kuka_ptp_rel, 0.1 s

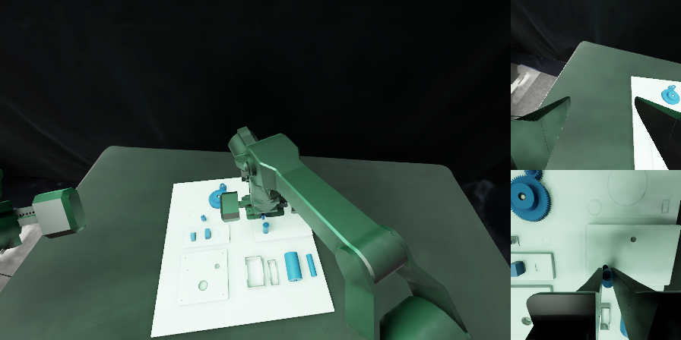R joints 32 131 117 -69 3 20, 403 -5 76, 13 2 -99, 22 -98 1, 9. L joints 20 60 60 -42 0 0, 294 355 240, 69 25 -68, 34 -94 0, 78. Camera 151 -14 558, 63 6 -78, 9 -100 -1

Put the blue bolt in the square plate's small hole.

R: PTP_REL {A1 3.34, A2 -1.12, A3 -1.86, A4 0.49, A5 0.32, A6 3.27}
R: GRIP(0.0)
L: GRIP(79.6)
